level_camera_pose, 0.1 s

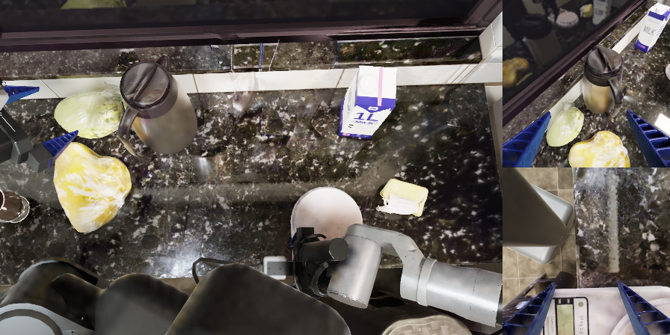R 87 1042 30, -36 93 0, -3 -1 100, 84. L -333 755 277, 59 56 58, 69 3 -73, 103. Camera 1063, 0 97 23, 100 0 0
R522760258464593500497499600084 L417689319559556558569503427103

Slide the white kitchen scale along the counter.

R522751256463593499498500600084
